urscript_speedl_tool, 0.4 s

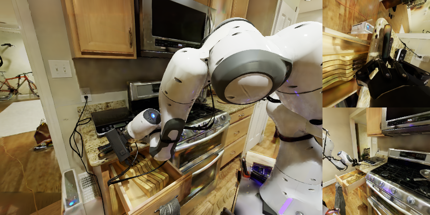R -231 419 601, -60 68 43, -55 -73 40, 23. Camera 450, 0 32 95, 100 -1 0

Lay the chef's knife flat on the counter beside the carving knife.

speedl(in_tool([0.001, 0.002, -0.002, 0.01, 0.00, 0.00]), a=5)
rq_move(141)
